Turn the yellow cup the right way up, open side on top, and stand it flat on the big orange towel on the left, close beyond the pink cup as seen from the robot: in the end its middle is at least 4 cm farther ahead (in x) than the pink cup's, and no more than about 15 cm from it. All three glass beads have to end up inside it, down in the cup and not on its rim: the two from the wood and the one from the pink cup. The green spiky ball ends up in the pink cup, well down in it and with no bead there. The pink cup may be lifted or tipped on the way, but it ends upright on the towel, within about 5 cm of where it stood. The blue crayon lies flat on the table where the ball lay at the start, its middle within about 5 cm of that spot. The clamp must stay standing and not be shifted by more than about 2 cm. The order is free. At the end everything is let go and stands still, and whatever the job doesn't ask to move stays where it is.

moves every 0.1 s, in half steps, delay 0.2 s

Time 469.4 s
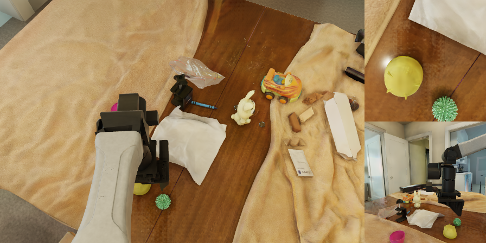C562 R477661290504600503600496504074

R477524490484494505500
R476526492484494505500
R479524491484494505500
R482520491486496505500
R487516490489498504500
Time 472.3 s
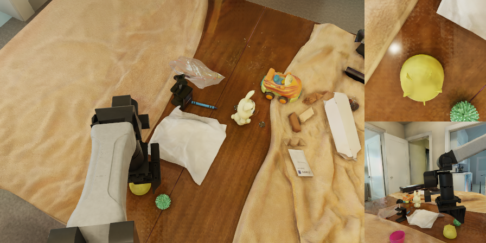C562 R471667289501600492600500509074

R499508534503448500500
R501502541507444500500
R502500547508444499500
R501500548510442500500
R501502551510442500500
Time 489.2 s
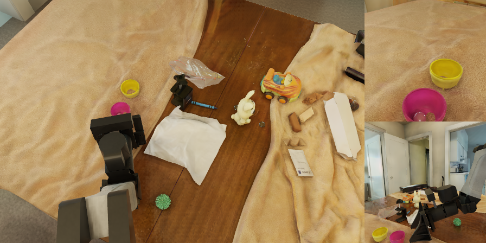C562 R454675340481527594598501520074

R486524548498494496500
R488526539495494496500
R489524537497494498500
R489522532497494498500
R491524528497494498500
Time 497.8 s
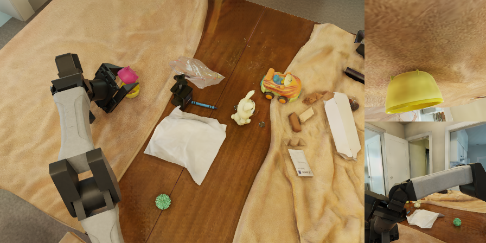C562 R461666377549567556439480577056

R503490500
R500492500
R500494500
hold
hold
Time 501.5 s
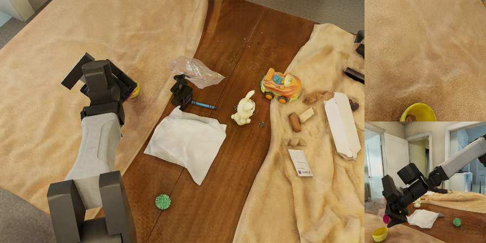C562 R455662364483554582572450548056

R485504476508518559500
R487504478509518557500
R489502482509518557500
R492504484509518557500
R494516488508516552500
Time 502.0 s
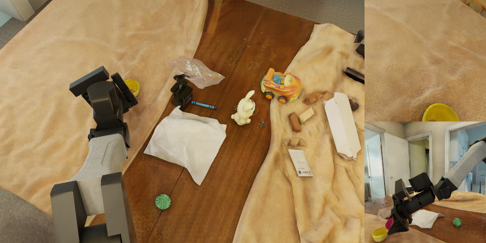C562 R452667360479539589590472534056

R497532490507514543500
R502538491498510529500
R507562490491508521500
R510566493491508518500
R511564496492508517500
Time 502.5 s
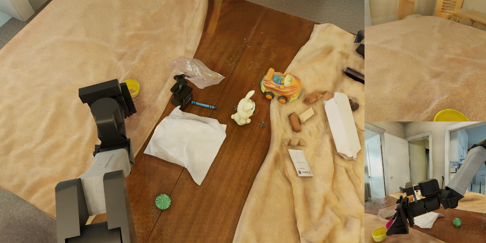C562 R449666359478523595597492525056

R514554495492506511500
R512548497491506508500
R514542498494504505500
R511542496490504503500
R509546492487502500500
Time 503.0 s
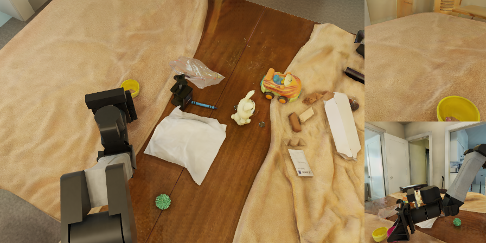C562 R449672359478521595597500523056

R507546490487500500500
R506544492488500499500
R506544492488500499500
R506540492490500500500
R506534492492500501500
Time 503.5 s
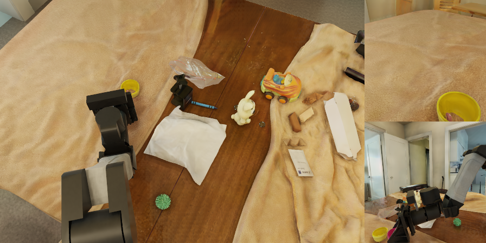C562 R449674359478523595597500522056

R506534492492500501500
R505532494492500501500
R506530495492500501500
R505526496493500502500
R505516496
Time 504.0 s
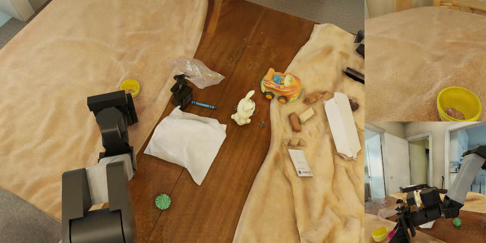C562 R449676358478525595597500522056

R506508499
hold
hold
hold
hold
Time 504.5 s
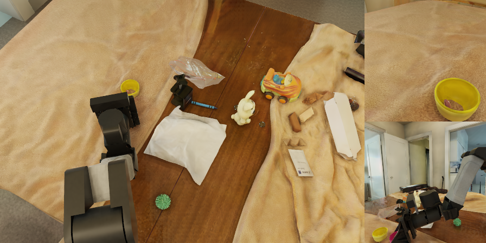C562 R450679358479527594598500521056

hold
R497500500500498500518
R497500500500500500518
R497500500500500500512
hold
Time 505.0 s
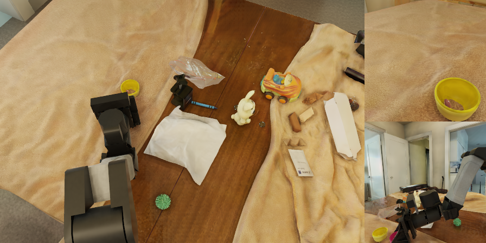C562 R450679358479527594598501522069

hold
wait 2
R501474488
R505450476
R508428463500500497500
R508394466506500499500
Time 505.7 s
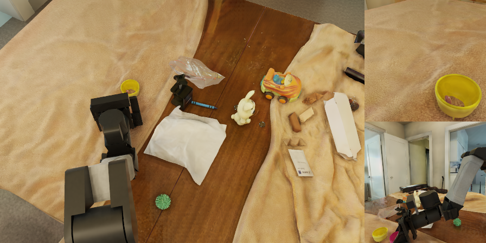C562 R450680357479528594598501522074

R509390464500500497500
R511406456486500495500
R511424453482500494500
R511426466488500496500
R509420482495500496500
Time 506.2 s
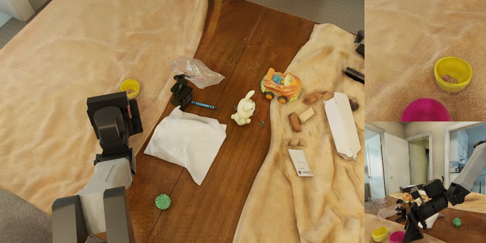C562 R453675344480547586598502521074

R503418502507500498500
R503414510511500498500
R502420507510500497500
R505424504508500499500
R504422508511500498500
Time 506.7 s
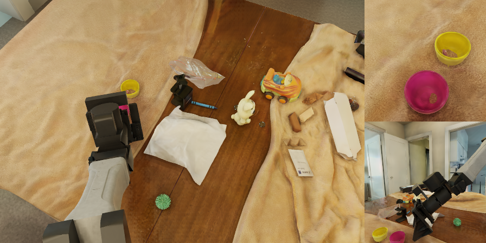C562 R454673336482560578598502521074

R504422508511498498500
R504424508511498498500
R504424508511498498500
R503426515514498498500
R501428521517498501500
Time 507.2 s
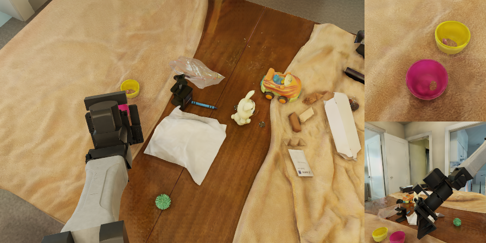C562 R455672332483566573598502521074

R501432521518498499500
R503436520517500501500
R503436520517500501500
R503436520517500501500
R501442518516500499500
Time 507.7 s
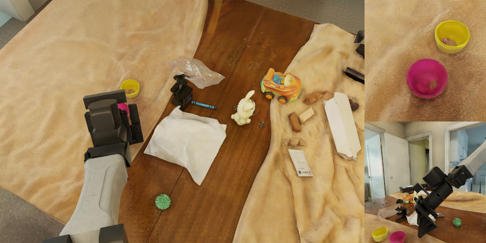C562 R455670332483567573598502521074

R503464512511500498500
R504490505
R503506500
R501508498
R501508498
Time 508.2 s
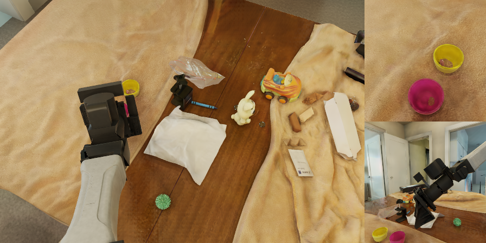C562 R455662335482561578598501522074

R501508498
R501508498
R502510497
R502510497
R501510496
R501510496
R501510496
R501510496
R501510496
R501510496
R500508497
R500508497
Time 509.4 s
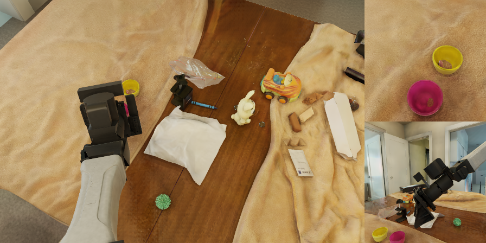C562 R455662335482560578598501522074

R498506499
R501506498
R500504500
hold
R511506473494504501500
R524512445490508500500
R523504450492508501500
R527482448497510500500
R530472445500512503500
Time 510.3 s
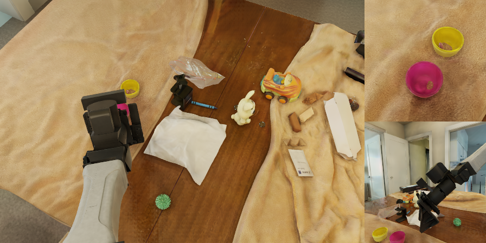C562 R456666331484565575598500521074

R532478431498512503500
R534484428496514502495
R534488428493514502495
R533490430494514501500
R535490431496516502500
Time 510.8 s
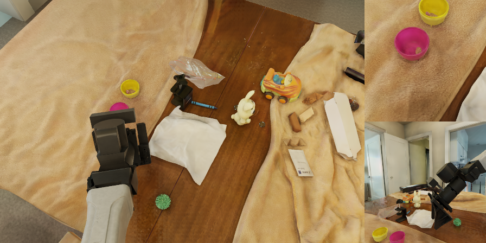C562 R463668315489571570599501515069

R534492428496516502500
R533492430495516504500
R533492430493514502495
R533494430494514501495
R532496431496514502500
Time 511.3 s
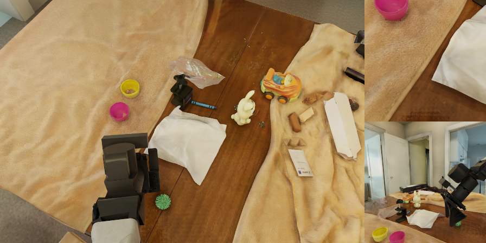C562 R470670301495576565600501507069

R532496431496514502500
R530496435496514502500
R525496444496512502500
R518496456499508502500
R515496464499506502500
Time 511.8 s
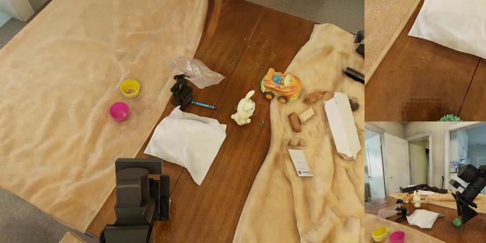C562 R477671285501581559600500498064

R511496468499504502500
R509496474499504502500
R507496478
R505496481
R503496482502500501500
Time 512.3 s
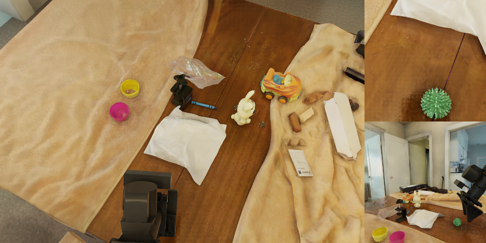C562 R481672276505583556600500491064

R503496482
R503496482499500502500
R501496486
R498494493
R495492496
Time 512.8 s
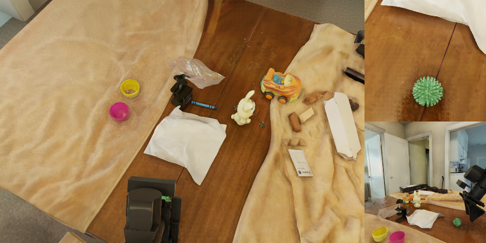C562 R483672273507584554599499489064

R494494498
R494494498
R494494498
R494494498
R496498499
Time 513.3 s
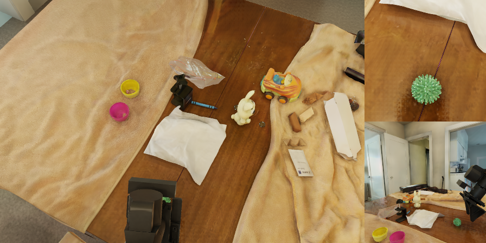C562 R483672272507584555599499489064

hold
hold
hold
R507502530503500500500
R515506559506500499500
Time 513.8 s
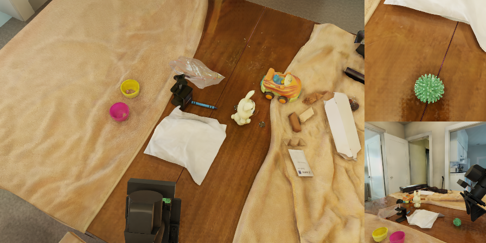C562 R483672272505583555600500490064

R518508566
R514508561
R512498564506498499500
R511492561508498499500
R509494544507498498500
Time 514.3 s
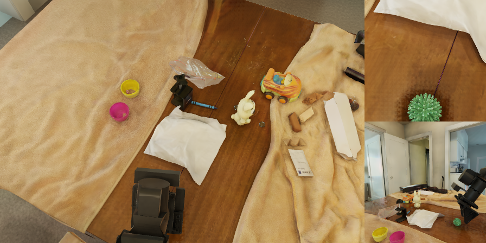C562 R485676280505584555599500490064

R506498535
R505500534
R505506529
R503504522
R504504518
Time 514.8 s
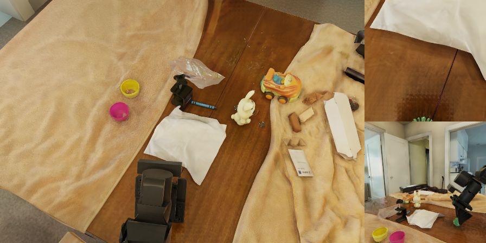C562 R486678285505582557600500491064

R502506517
R499510512499500502500
R496512505496502502500
R493512500494502501500
R494510501
